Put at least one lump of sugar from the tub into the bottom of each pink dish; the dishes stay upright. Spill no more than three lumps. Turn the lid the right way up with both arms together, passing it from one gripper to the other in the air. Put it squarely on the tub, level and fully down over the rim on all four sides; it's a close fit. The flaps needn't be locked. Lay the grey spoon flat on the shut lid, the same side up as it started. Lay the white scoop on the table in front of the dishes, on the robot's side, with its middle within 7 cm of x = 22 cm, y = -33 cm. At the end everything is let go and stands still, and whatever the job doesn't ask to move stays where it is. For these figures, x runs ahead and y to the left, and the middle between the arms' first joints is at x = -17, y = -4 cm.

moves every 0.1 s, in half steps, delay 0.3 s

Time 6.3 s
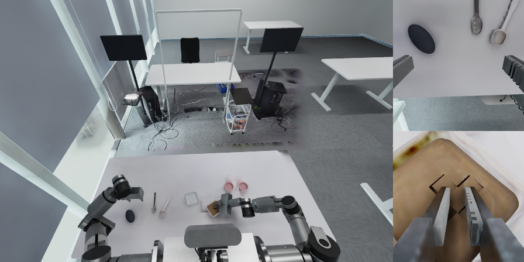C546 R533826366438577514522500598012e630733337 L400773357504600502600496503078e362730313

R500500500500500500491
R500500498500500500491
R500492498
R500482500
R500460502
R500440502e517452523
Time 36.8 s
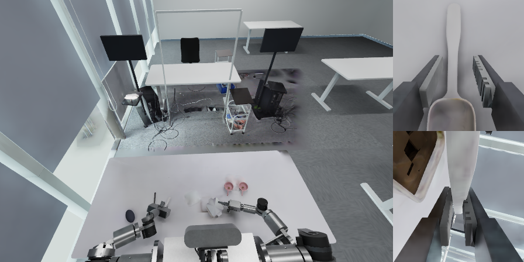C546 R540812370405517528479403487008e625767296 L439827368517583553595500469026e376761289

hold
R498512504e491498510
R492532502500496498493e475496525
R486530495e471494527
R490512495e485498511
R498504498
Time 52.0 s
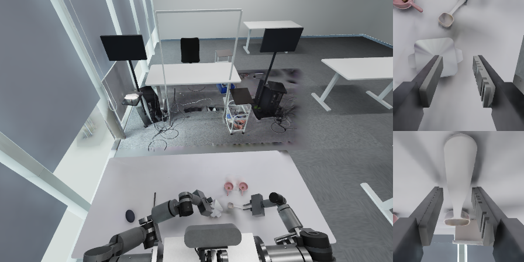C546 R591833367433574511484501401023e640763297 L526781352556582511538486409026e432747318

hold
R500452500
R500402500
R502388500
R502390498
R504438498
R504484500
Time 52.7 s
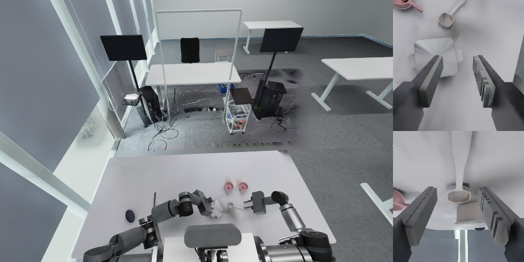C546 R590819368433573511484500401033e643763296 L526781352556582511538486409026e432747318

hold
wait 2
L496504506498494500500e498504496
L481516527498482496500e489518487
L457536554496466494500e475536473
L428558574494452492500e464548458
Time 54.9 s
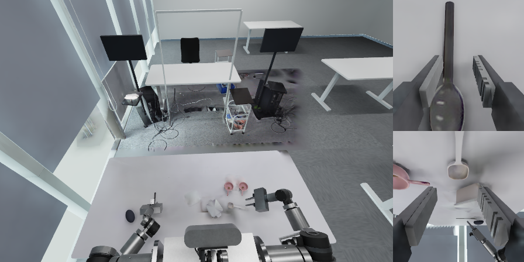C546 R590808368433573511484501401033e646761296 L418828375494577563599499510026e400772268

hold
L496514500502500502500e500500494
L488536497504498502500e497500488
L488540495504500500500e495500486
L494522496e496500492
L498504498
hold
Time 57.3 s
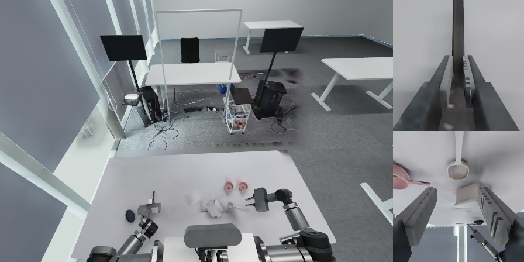C546 R590808368433573511484501401033e646761296 L415823375493575566599500511009e398772266

hold
L536506506498508498492e510502509
L627518517494530492492e530502538
L739518522493558484492e552500573
L820500513493580482492e573490602
L853472488499592486492e590474619
L705472489502554492492e554480571
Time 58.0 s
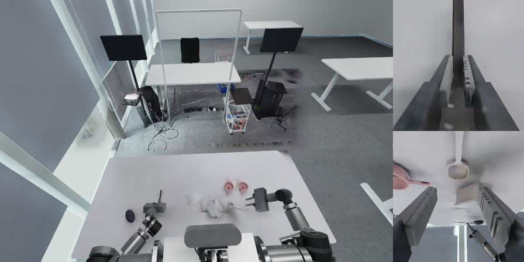C546 R590808368433573511484501401033e646761296 L434825377507577563600496494009e402772272

L686462472506554496492e554470569
L742452438512580503492e577448594
L726436436518580503492e583436592
L649456448516560507492e565444567
L582474470510534505492e540462540
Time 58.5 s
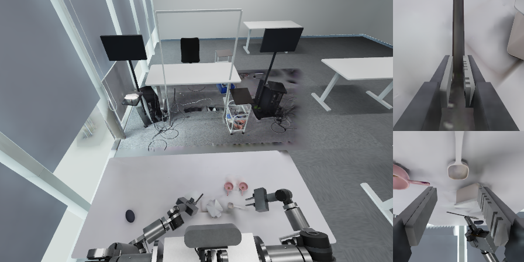C546 R590808368433573511484501401033e646761296 L505820371550576542573490432009e419766294

L530488492504512502492e515484515
L504498500
hold
hold
hold
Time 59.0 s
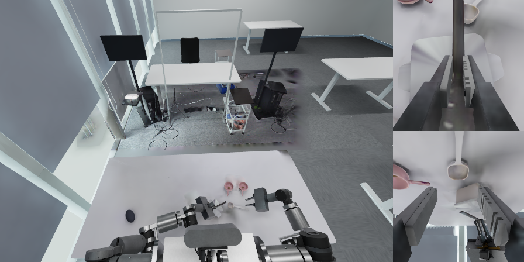C546 R590808368433573511484501401033e646761296 L533812361561574528542500409009e432756308

L498514504e504504494
L491544512500496500492e511506485
L491552510e513506485
L496526504e508502492
hold
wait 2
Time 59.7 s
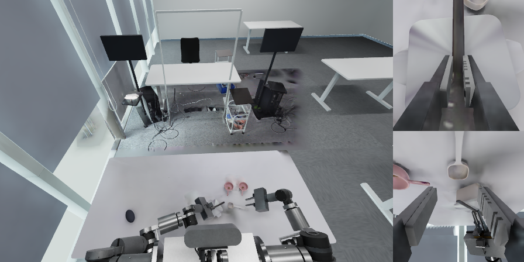C546 R590808368433573511484501401033e646761296 L531819363560575529544500410009e433756306

hold
L500500500500498502520
L500500498500500502520
L500500498500500500508
hold
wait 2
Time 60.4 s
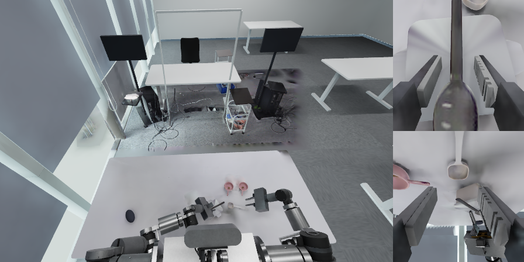C546 R590808368433573511484501401033e646761296 L532819363560575529544500410028e434757306

L500452500
L500402500
L500386502
L498388502e516488507
L500436500e518496495
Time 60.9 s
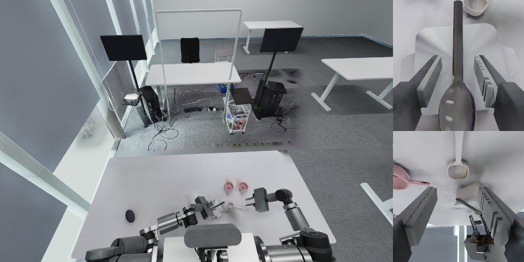C546 R590808368433573511484501401033e646761296 L532812363560575530545500411028e433756306

L502484500
hold
hold
hold
hold
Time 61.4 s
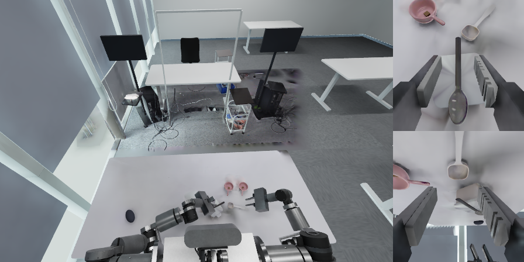C546 R590808368433573511484501401033e646761296 L532795363560575530544500410028e435755308

hold
hold
hold
hold
hold
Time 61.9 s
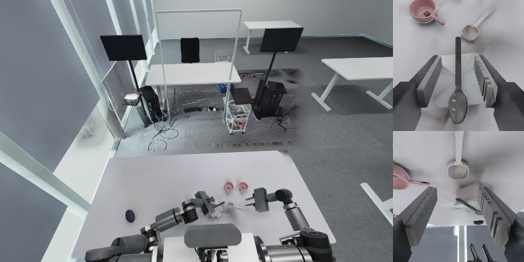C546 R590808368433573511484501401033e646761296 L532795363560575530544500410028e435755308

hold
hold
hold
hold
hold
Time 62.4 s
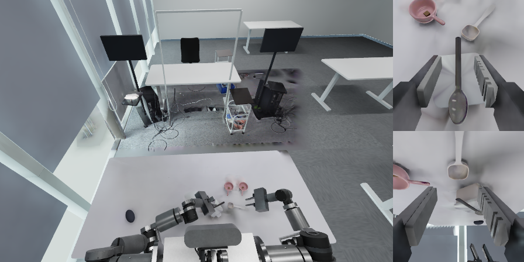C546 R590808368433573511484501401033e646761296 L532795363560575530544500410028e435755308

done
